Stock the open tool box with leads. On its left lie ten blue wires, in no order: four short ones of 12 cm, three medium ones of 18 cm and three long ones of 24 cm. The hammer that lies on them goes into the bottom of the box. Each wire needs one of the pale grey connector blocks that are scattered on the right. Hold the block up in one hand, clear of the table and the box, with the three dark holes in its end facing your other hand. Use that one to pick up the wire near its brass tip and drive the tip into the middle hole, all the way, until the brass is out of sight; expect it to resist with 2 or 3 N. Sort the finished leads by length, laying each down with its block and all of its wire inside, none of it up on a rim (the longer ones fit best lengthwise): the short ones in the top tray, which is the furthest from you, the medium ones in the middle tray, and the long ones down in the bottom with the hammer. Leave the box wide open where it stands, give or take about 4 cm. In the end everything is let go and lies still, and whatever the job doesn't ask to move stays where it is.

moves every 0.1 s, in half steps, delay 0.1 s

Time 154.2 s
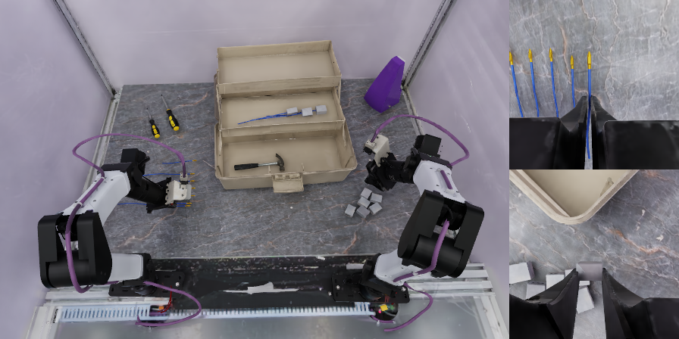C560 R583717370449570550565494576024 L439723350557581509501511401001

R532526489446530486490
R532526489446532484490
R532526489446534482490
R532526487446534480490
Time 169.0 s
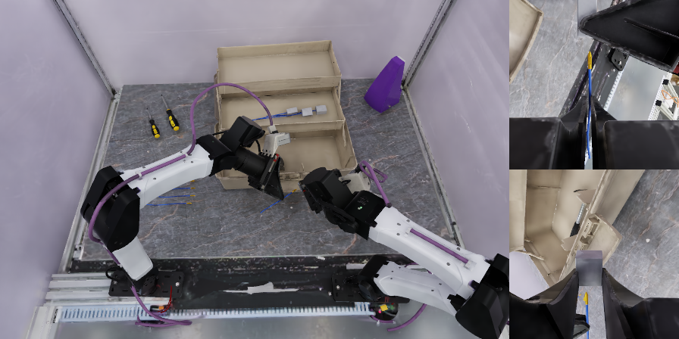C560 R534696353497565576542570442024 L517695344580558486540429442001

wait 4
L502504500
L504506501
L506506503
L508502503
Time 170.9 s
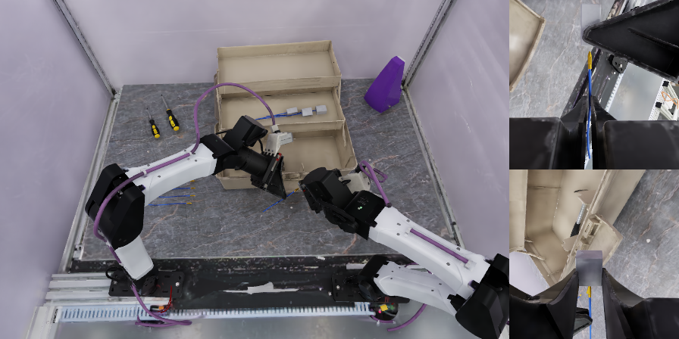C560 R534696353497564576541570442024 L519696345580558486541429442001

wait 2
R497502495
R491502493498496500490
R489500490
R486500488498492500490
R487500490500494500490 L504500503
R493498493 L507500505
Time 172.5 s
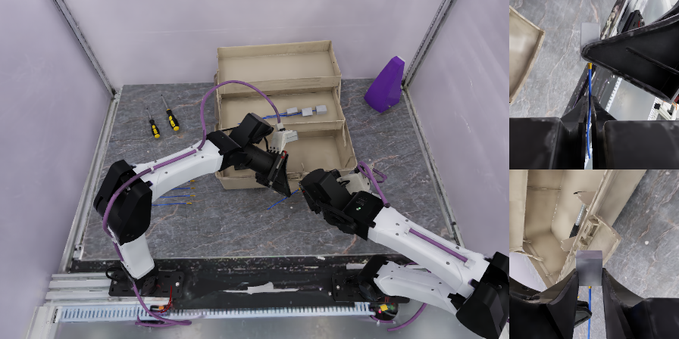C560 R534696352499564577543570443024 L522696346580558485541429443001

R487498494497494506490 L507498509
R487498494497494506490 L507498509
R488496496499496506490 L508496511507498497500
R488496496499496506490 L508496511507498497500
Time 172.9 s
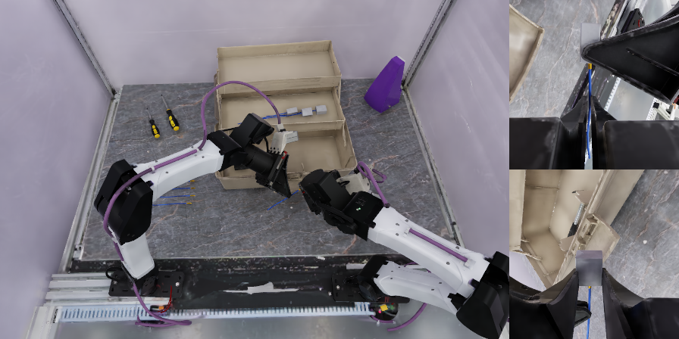C560 R534697352499564577544569443024 L522696346579559484541429443001

R490496497499496506490 L508496511507498497500
R500496502 L507496509
R500496502 L507496509
R500496502 L505496509
R498496502 L505496509
R498498502 L505496507
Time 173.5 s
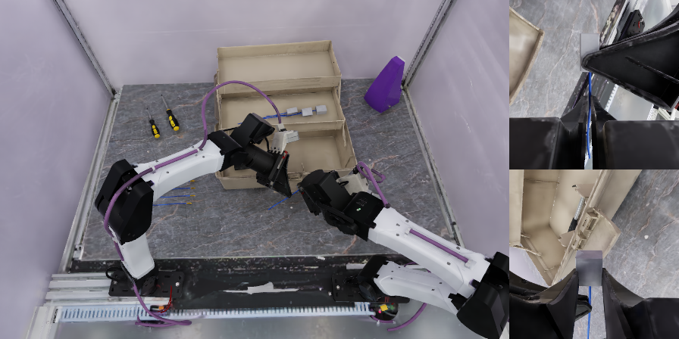C560 R533696351496565576544570443024 L522696346580558484541429443001

R498498502 L503496507
L503496507
R496498501 L503498507
R496500501 L501498506
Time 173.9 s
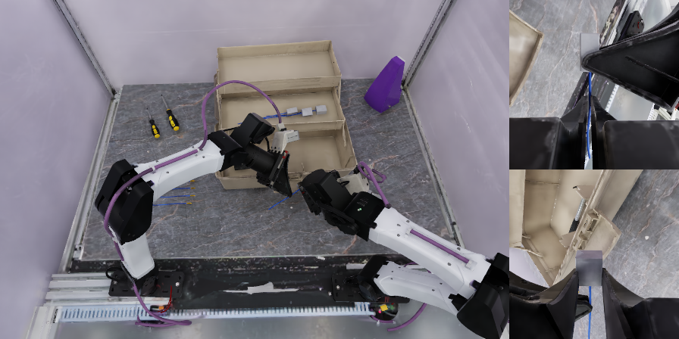C560 R533696351497565576543570443024 L523696346580558485541429443001

R496500501 L501498504
R496500501 L501498504
R496500499 L501498504
R496500499 L501498504
R496500499 L501498504
R496500499 L501498504
R496500499 L501498504
R496500499 L501498504
R496500499 L501498504
R494500499500498500530 L501498504
R496500499500498500530 L501498504
R496500499500498500528 L501498504
R517504507501506492500 L490506484491504505500
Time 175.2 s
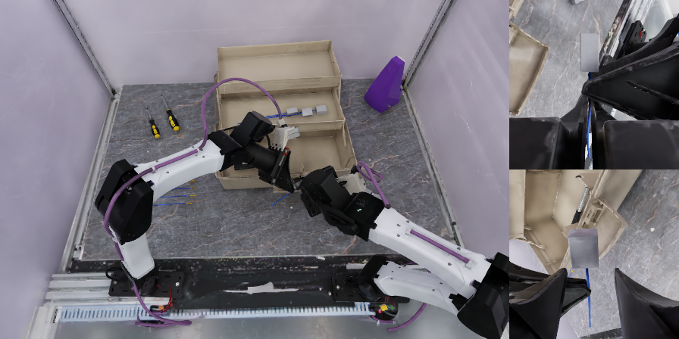C560 R531696351492565576542571444052 L524695349582557490540431440001

R515504506501506492500 L489506482489504504500
R513504506501506492500 L491506482489504504500
R514504504501506492500 L491506482489504504500
R518488499503506494500 L491506482489504504500
R524474490505506497500 L491506482489504504500
R543464486503504496500 L482500511505504505500
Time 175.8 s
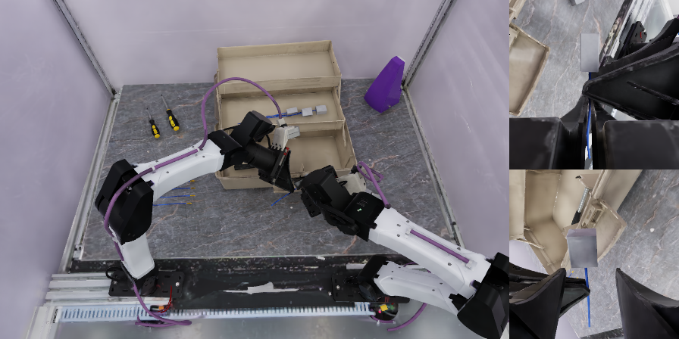C560 R531696351492565576542571444053 L524695349581557489540431440001

R561456483501504494500 L473492542521504507500
R579486486497502483500 L470486562533506509500
R591528486489500468500 L467486572541506510500
R591564488485494455500 L464494575545506513500
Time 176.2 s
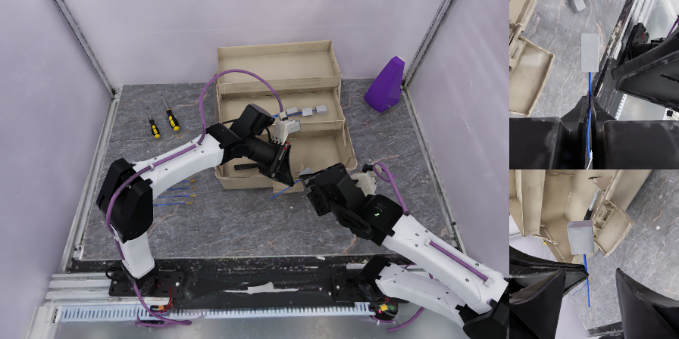C560 R535688349489562578540575447053 L524691354582557492538436433001

R589586487480490448500 L462500573546508517500
R589598487478486444495 L462498579550508518500
R587594487481482442495 L461494585554508518500
R587592487481480442493 L458492589557508521500
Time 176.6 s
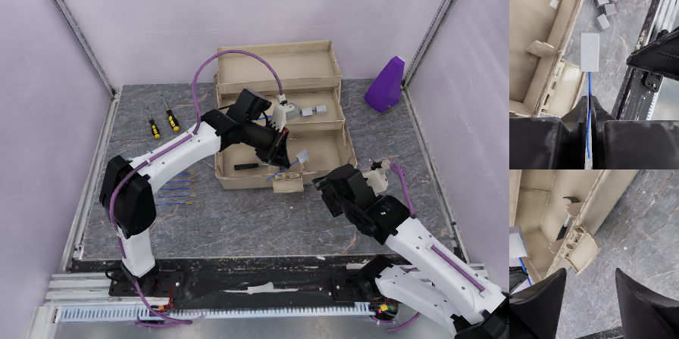C560 R545696350497567574553564445050 L522687365580560502537454419001

R585590489480478444500 L460490589557510523500
R574576491483480451500 L460490591557510523500
R566566492485482455500 L460492591557510525500
R550552491487486464500 L456492590557508527500
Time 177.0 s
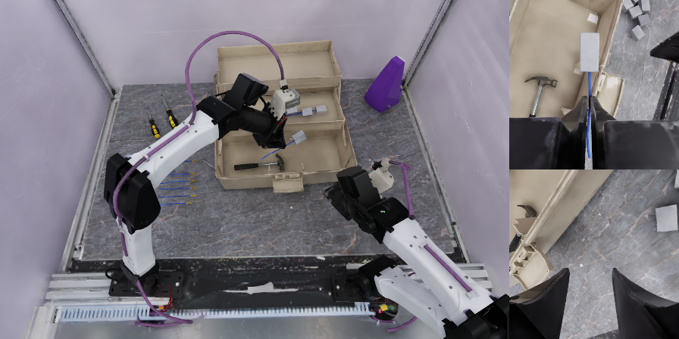C560 R555706349505572570570547446045 L519681378578561515534479408001

R544544493488492470500 L457490593557508527500
R540538492490496476500 L459486593557508527500
R540536492489498478500 L459484595558508529500
R542536492489498478500 L459482597558506529500
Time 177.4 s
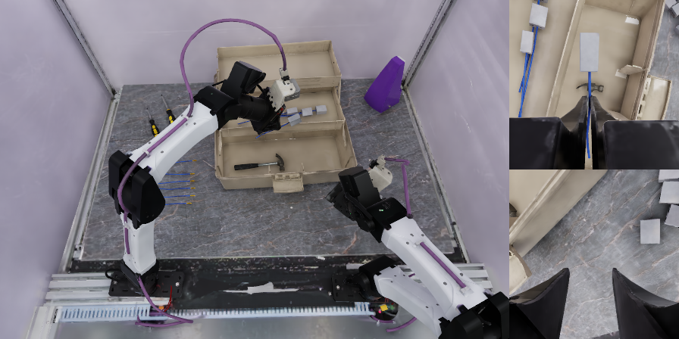C560 R558710350508573568578538450045 L516677391574561528530507405001

R540536490489498480500 L460480599558506529500
R540536490489498480500 L460476599558504529500
R538536488489500480500 L462472601558504529500
R538536488489500480500 L462470601560504529500
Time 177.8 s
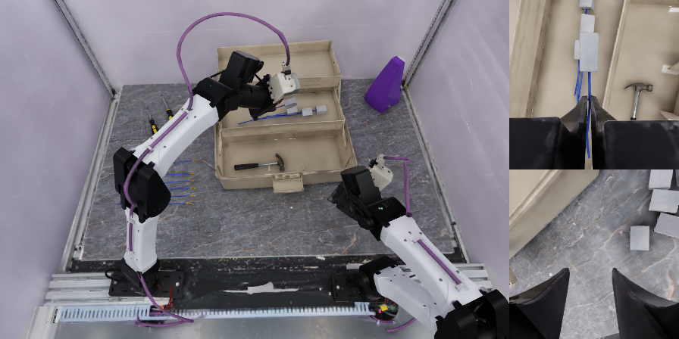C560 R561712350510574567581533451045 L513673404570559541524534409001

R538536488489500480500 L464466604560504529500
R542536488489500480495 L464462604560504529500
R540536488489500480495 L464460606560502531500
R541536486489500480500 L464460604560502531500
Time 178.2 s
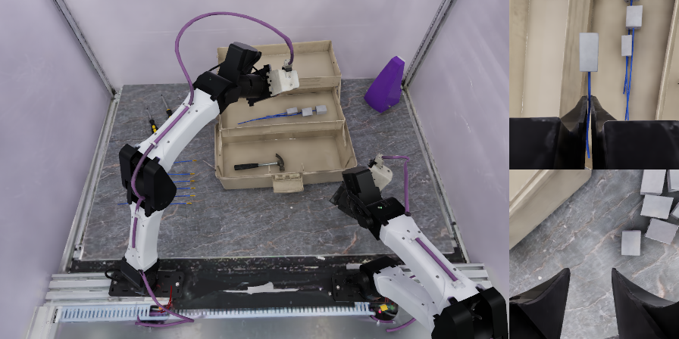C560 R563714350512574566583529453043 L510669416565555552515558420001

R539536486489500480500 L462460603560500533500
R541536486489500480500 L462460601560500533500
R540534488489500480500 L462456603559498535500
R541534486489500480500 L464472604555498537500
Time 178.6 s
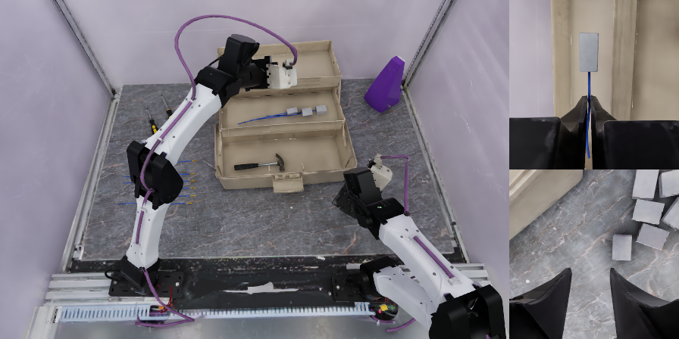C560 R565717350514575565586524454041 L508665430560548563504577437001

R539532486489500482500 L466486602551498536500
R535528485490502484500 L470498574536496528500
R532526487490502484500 L478520549521496523500
R528522488492502485500 L487524530512496516500
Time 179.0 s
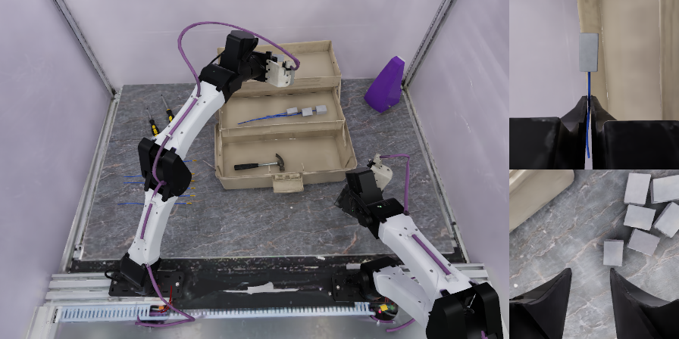C560 R567719350515575564588520456041 L506665442556544571491588453001

R528522486492504487500 L494520523508496511500
R530520486492504487500 L495520521505496509500
R530520486492506487500 L493514517505496507500
R530520486492506487500 L492514513503494505500
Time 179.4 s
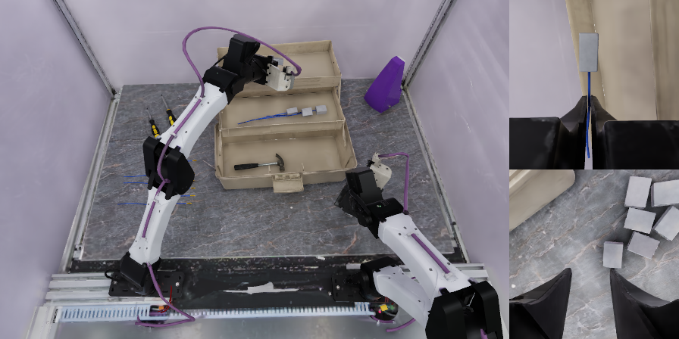C560 R567719351515575565589519458041 L506669444554545571487588454001

R530520486490506486500 L493516507501494506500
R530520486492506487500 L493520507499494506500
R530518486492506487500 L493524509499494506500
R530516488494506487500 L491524509499494506500
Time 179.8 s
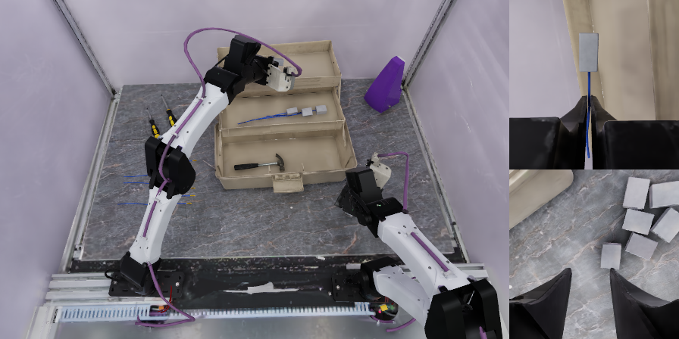C560 R568719351516575564589517458041 L507671445554545571486588454001

R532514489492506487500 L493522507499494506500
R532514489492506485500 L495518503499496504500
R530514488494506487500 L495516503499496504500
R524512490494506487500 L495516503499496504500
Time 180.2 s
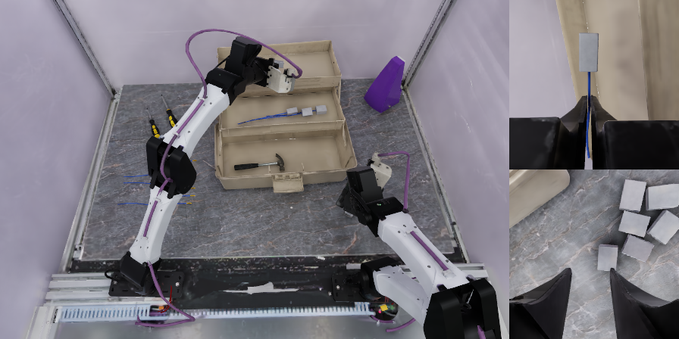C560 R569720351517576563590515458041 L507673445554546571486587454001

R524510490496506489500 L493516503499494504500
R524510490496506489500 L493516505499494504500
R524510490496506489500 L493516505499494504500
R522510489495506491500 L495516503
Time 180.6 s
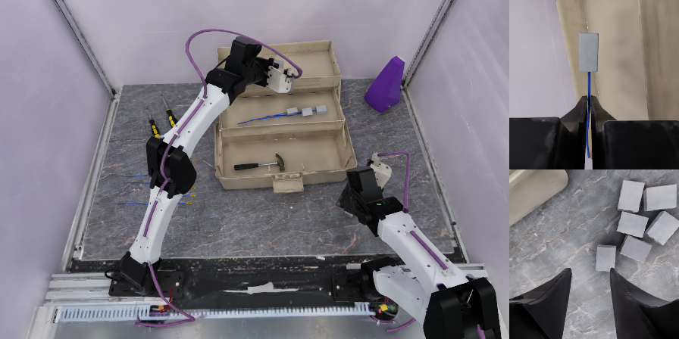C560 R569720351518575563590514458041 L507673445553546571486587454001

R516510490495506493500 L498516502
R511506494497504495500 L500514502
R505506493 L500506500
R501504494
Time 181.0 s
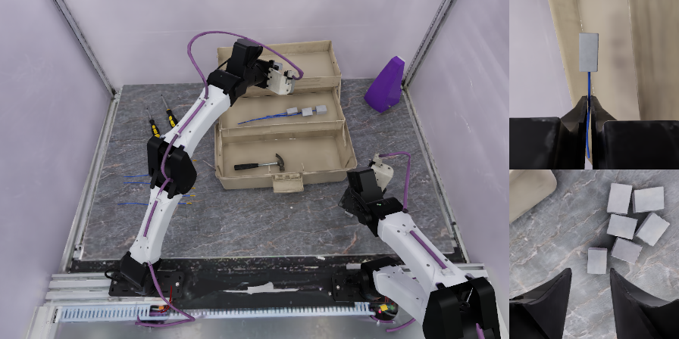C560 R572720351522575562589511456041 L506675446551548571485587453001

R499504494 L500494500
R499502496 L500496500
L500496500
hold
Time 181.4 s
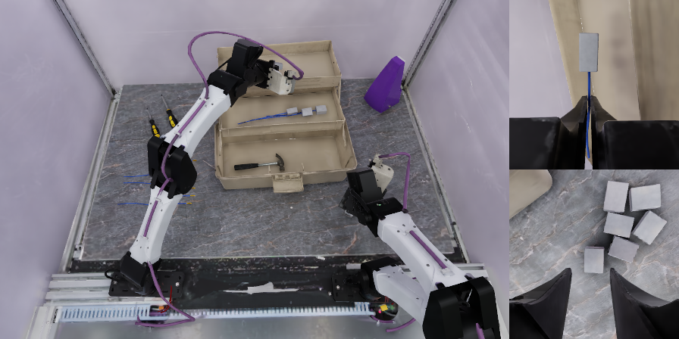C560 R572721350523576561589509455041 L506675446551548572485587453001

hold
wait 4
L500498500500500500514
L500500500500500500509
L497482495502500498508
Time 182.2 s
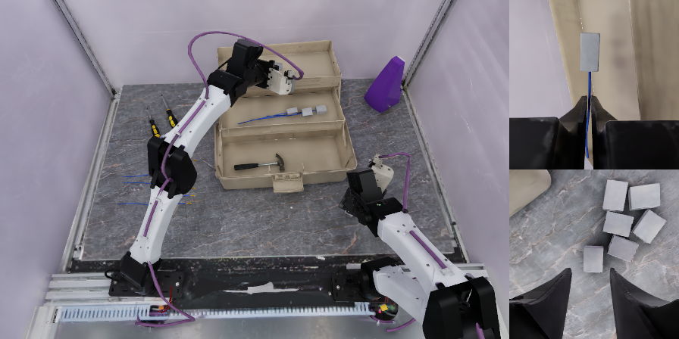C560 R572721350523576561589509455041 L506675446551548572485587453007

L493466491
L484438473505500493500
L474412458506500489500
L457418435500500486500
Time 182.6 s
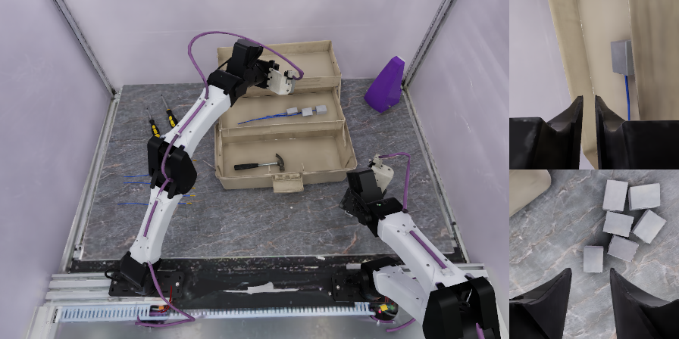C560 R572721350523576561589509455041 L506676445551549571485586452010

L447412421497500479500
L449424423495500477500
L453450426491500478500
L448480431485498481500
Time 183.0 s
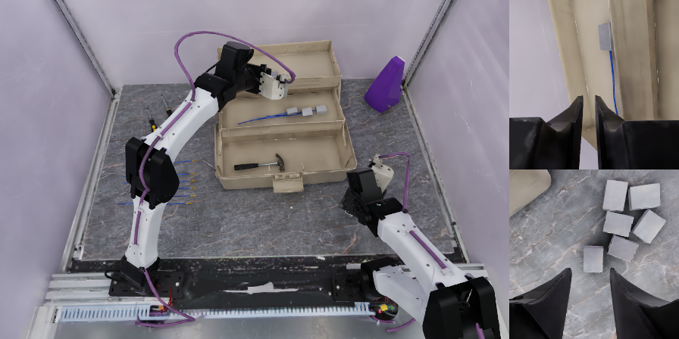C560 R572721350523576561589509455041 L500670434553550569488585448010

L440508428478496484500
L441514424476496486500
L441510422476496486500
L443504420478496486500
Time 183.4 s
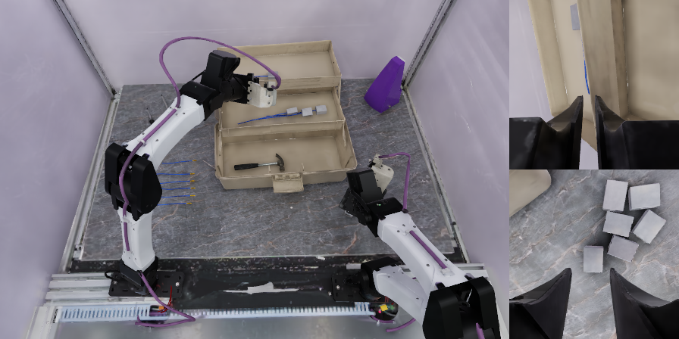C560 R572721350523576561589509455041 L492674424553555564492579439010

L442508418476496486500
L440518414474496488500
L441526412472496488500
L441532410469496489500
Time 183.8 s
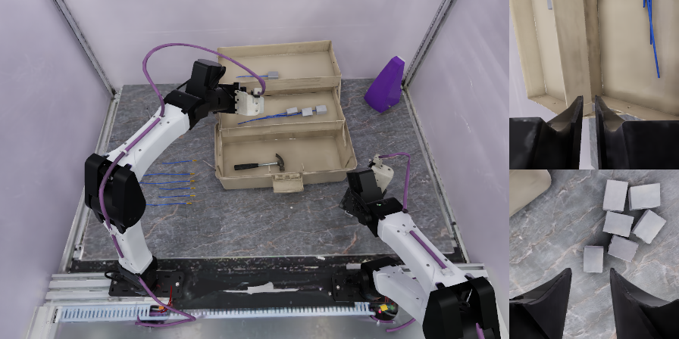C560 R572721350523576561589509455041 L484676414554559560497573432010

L443536408467496489500
L443536408467498491500
L444542406467498491500
L444546404467498491500
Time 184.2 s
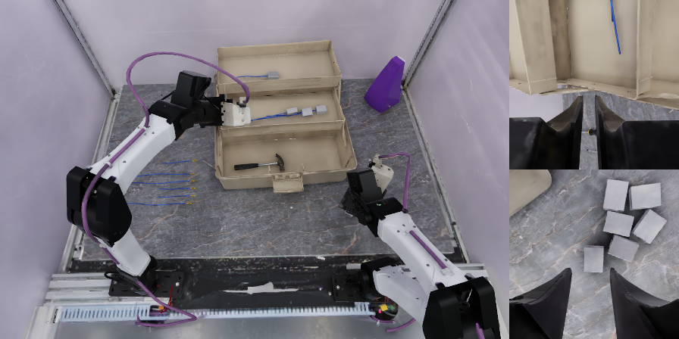C560 R572721350523576561589509456041 L475681404554564554501564423010

L446548405467498491500
L450550407467500493500
L450552407469502493500
L451554408469504493500
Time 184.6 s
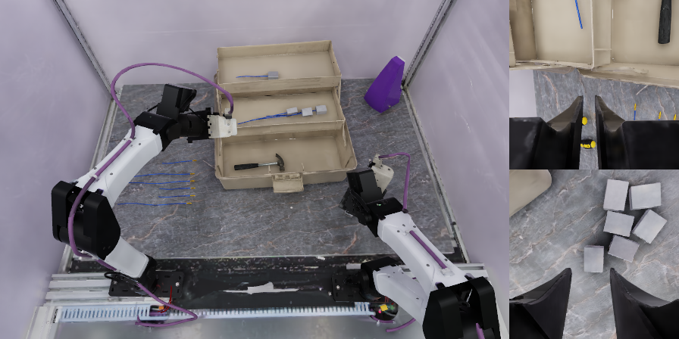C560 R572721350523576561589509455041 L467687394554569548504555416010

L452560406466504495500
L455558408468506495500
L457560408468508495500
L458564406468510495500
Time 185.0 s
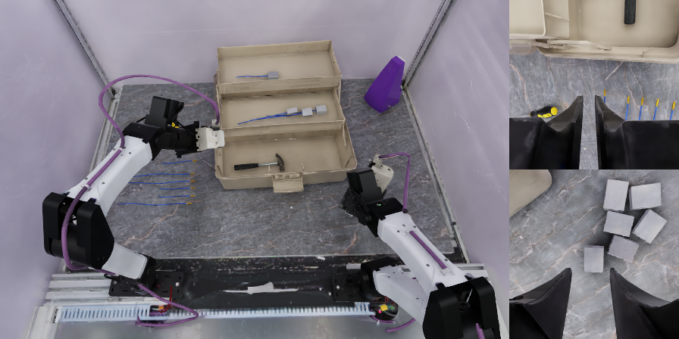C560 R572721350523576561589509455041 L459695384554574540506543410010

L460566407469510493500
L464564407471510493500
L466566408469512493500
L466566408469512493500
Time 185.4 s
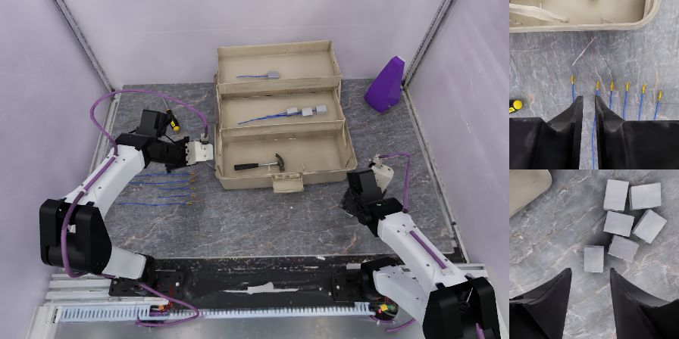C560 R572721350523576561589509455041 L452705375554578530506532405010

L467564412471512491500
L469564414471512493500
L476556421475512492500
L482548431477512492500
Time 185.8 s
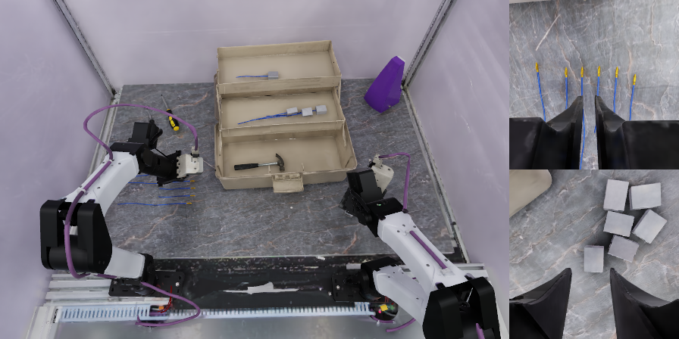C560 R572721350523576561589509455041 L445714368555581521505522403010

L486544435477510492500
L491540440477510492500
L498530447479508491500
L500526449481508491500
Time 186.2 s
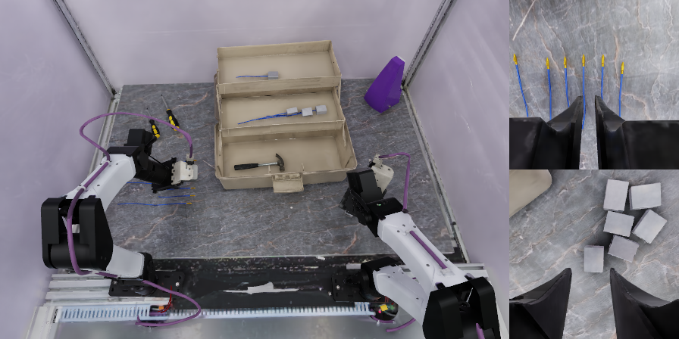C560 R572721350523576561589509455041 L441718364554582517503518402010

L502524450481506491500
L500526447481506491500
L500528447481504491500
L498528447481504491500
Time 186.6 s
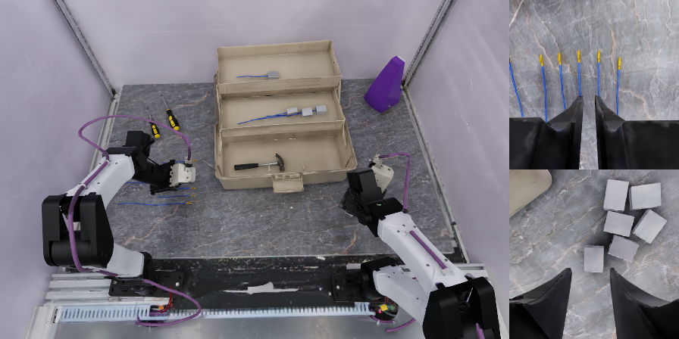C560 R572721350523576561589509455041 L439720363554583515501517401010

L502524450481504491500
L503520454483504491500
L507516455483504491500
L509514455483504491500
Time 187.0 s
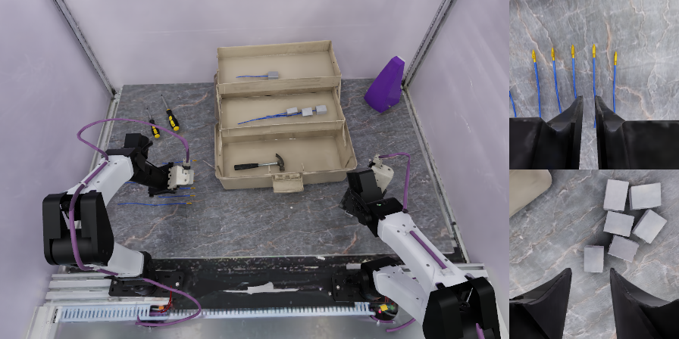C560 R572721350523576561589509455041 L438722362554583514501516401010

L509514455483504489500
L509514455483502489500
L509514455483502489500
L510510459483502491500
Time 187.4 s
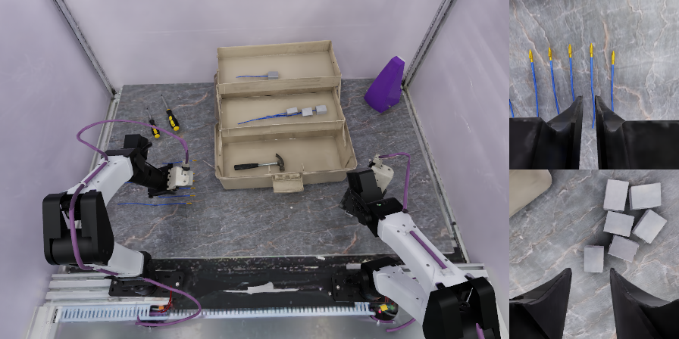C560 R572721350523576561589509455041 L438723360555583511500514401010

L510504473489502494500
L506500487495502495500
L503500494
hold
